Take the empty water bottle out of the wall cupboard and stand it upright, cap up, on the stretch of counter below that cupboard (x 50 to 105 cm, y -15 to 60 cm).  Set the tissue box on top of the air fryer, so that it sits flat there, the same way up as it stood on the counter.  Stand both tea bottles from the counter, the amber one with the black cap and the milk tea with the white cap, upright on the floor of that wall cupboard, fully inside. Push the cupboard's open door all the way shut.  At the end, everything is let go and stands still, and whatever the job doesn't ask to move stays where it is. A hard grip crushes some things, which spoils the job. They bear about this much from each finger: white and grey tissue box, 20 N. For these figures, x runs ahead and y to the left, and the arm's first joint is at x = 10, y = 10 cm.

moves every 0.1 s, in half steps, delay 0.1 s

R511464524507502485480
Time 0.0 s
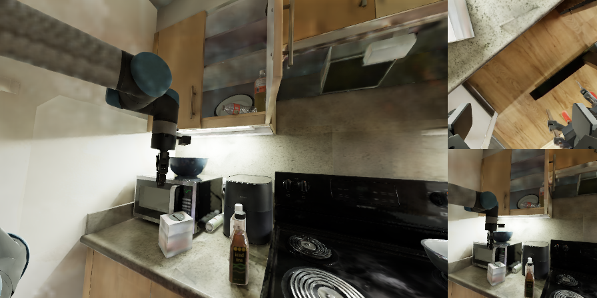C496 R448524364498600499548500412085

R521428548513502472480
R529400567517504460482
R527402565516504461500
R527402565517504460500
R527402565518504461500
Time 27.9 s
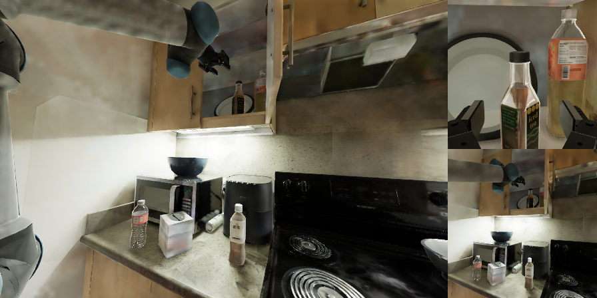C496 R491393415554500584584500446065

R485514480
R498504496
hold
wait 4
R510516503497500500500
R531558509493502502500
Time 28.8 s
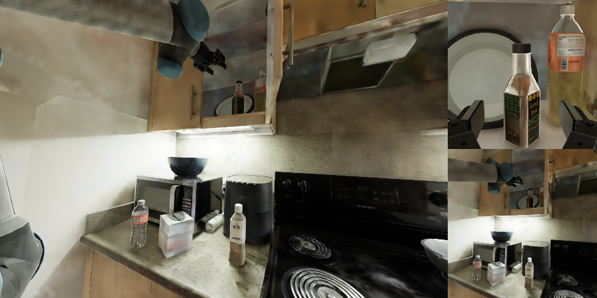C496 R488396411554500584584500446065

R562618519487504507500
R586682523482508513500
R600736519476508517500
R600780506472510519500
R590808487469510519500
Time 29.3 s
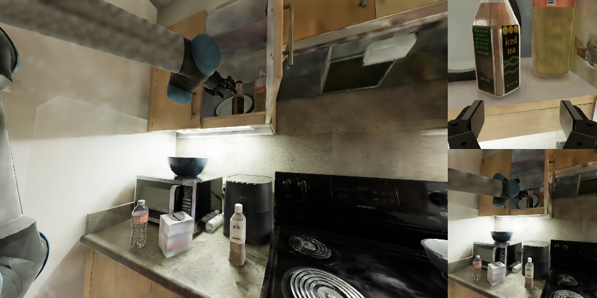C496 R503430414557515581582500442065

R552704486480506512500
R538710472480506515500
R524732458478506518500
R520708459479506517500
R502692453480504515500
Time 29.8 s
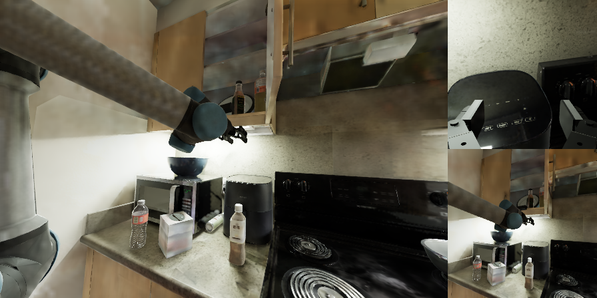C496 R515486408558537573579499438065

R488694444482504516500
R473748422475506521500
R462698429481504518500
R462646442484504513500
R473592463492502509500
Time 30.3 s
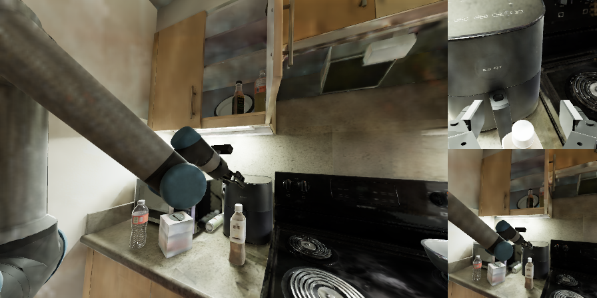C496 R510529395554554564577499436065

R488542483496502505500
R498512496
hold
hold
hold
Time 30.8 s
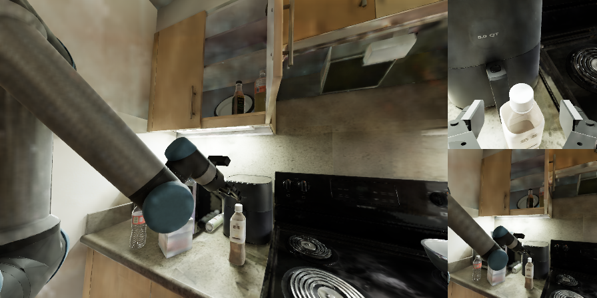C496 R508537391553557562576500435065

hold
R503506505507500495500
R508512512513500487500
R513518516518500484500
R513520516518500484500
R512520514518500487500
R512522514518500487500
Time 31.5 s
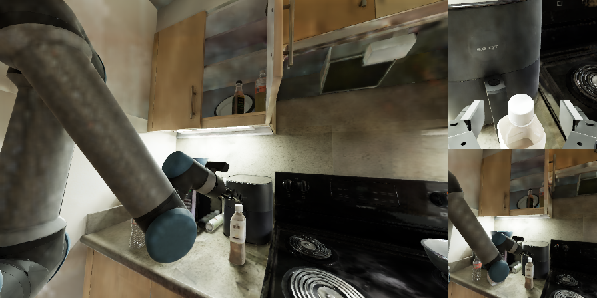C496 R510540394559545568576499435065

R512520514518500487500
R512522514517500485500
R512522514517500485500
R513520516518500484500
R515518517520498485500
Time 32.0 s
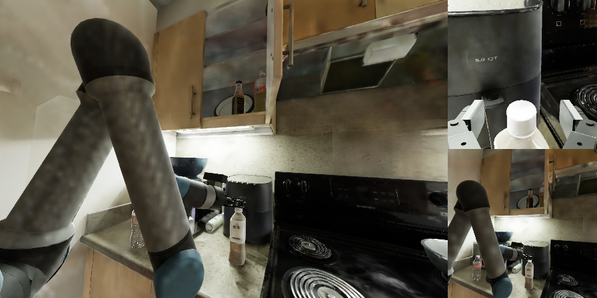C496 R513544397563528573576500435065

R513516518518498484500
R513516518518498484500
R515516517518500484500
R515516517520500485500
R515516517520500485500
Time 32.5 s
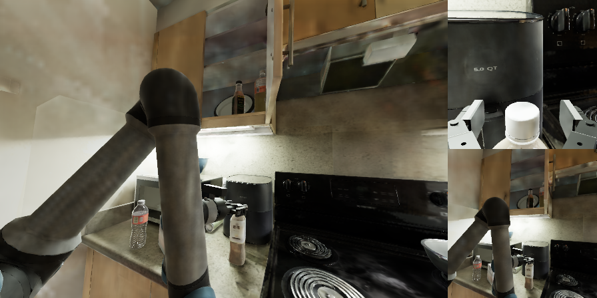C496 R515547401565509576576500435065

R508512512513500490500
R505506507505500494500
R502500501500500500460
R502500501500500500460
R502500501500500500460
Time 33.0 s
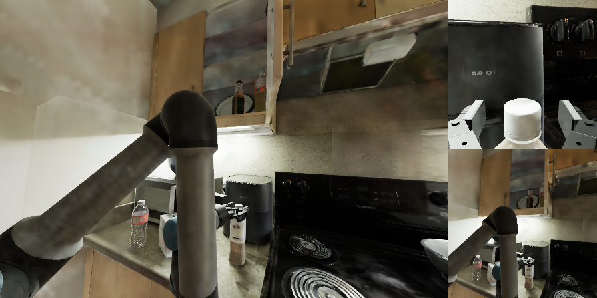C496 R517549402565500576576500435056

R502498501500500500460
R502498501500500500467
R500498500500500500472
R500498500500500500472
R500500500500500500472
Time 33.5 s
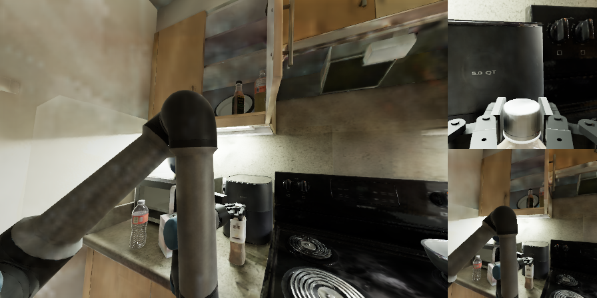C496 R517549402565500576576500435029

R500482500
R500464500
R500422500
R498394499
R496370499
R496370499
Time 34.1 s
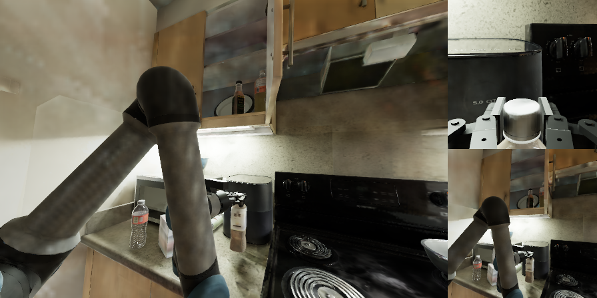C496 R517535403565500576576500435028

R496372499
R494372501
R491370505
R487368510501498498490
R480368515501496498490
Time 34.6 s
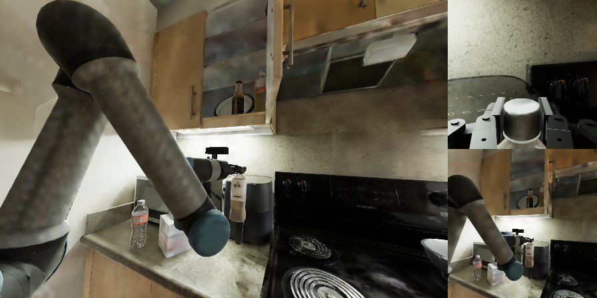C496 R516507403565501576576500435028

R477370520
R469372526501494498490
R465374531501494498490
R461376533501492498490
R460376534500492500490
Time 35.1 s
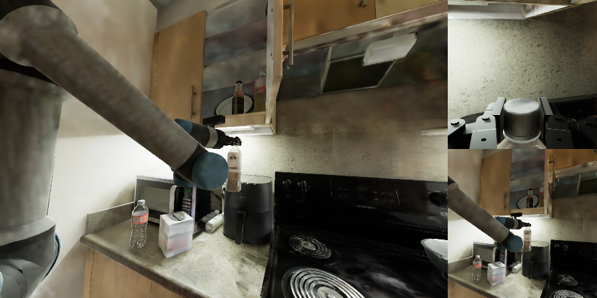C496 R510479409562500579579500438028

R460376534501492498490
R460374534501492498490
R460376534501494498490
R461376533500494500490
R460376534501494498490
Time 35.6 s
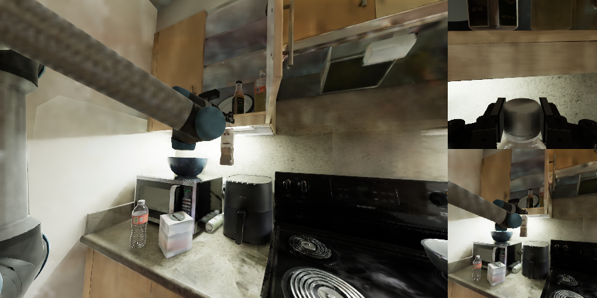C496 R502453417557501582582500443028

R459376531501492498490
R458376533501492498490
R459376531500492500490
R458374533501494498490
R460378534501494498490
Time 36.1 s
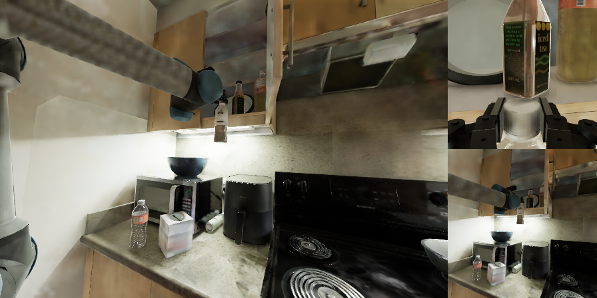C496 R493426424552500585585500448028

R461380536501494498490
R462382534500492500490
R462382534500492500490
R462382534500492500490
R463382537500494500490
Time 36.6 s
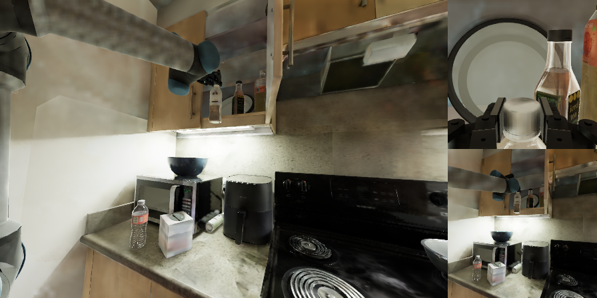C496 R485399432548500588588500452028

R463382537500494500490
R476426524
R490468512
hold
hold
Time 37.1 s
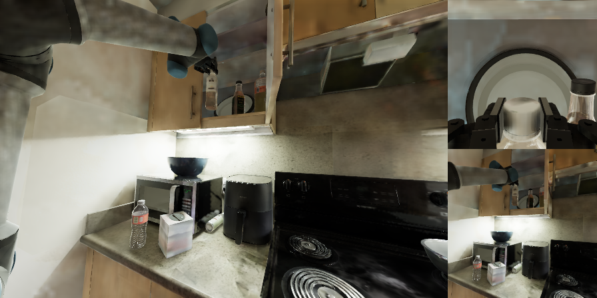C496 R479382437545500589589500455028

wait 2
R510498516
R533496558
R559498609
R573508643
R567520641
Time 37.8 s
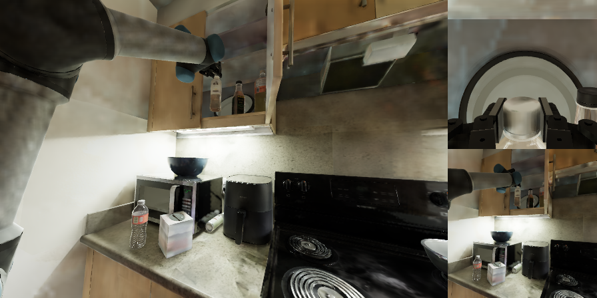C496 R486381449545500589589500455028

R545520600
R521512548
R506504512
hold
hold
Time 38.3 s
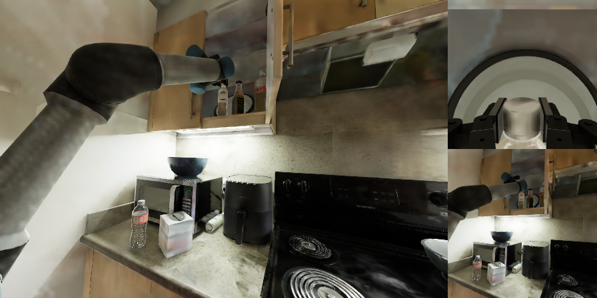C496 R493384465545500589589500455028

hold
R500502500
R500504500
R500506500
R500506500
R498504499
R498504499
R498506496
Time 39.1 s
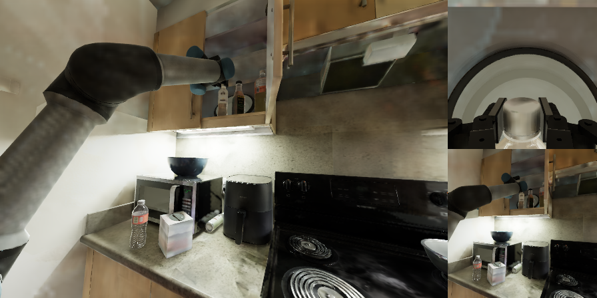C496 R493385466545500589589500455028

R500504497
R498502496500500500524
R498498499500500500524
R500500497500500500524
R500500497500500500516
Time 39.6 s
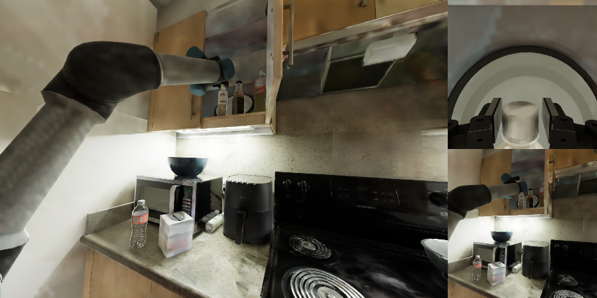C496 R493386465545500589589500455042

hold
hold
hold
R498500493
R491496473
R479494443
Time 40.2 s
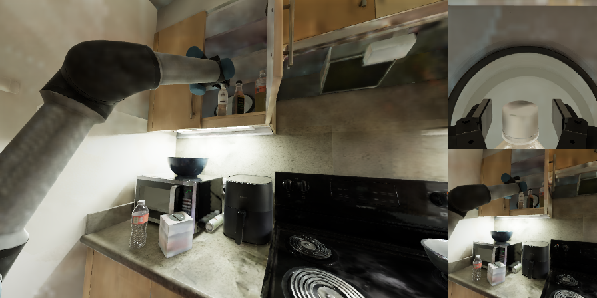C496 R493386465545500589589500455052

R466494411
R452500390
R444508375
R437522370
R435534371
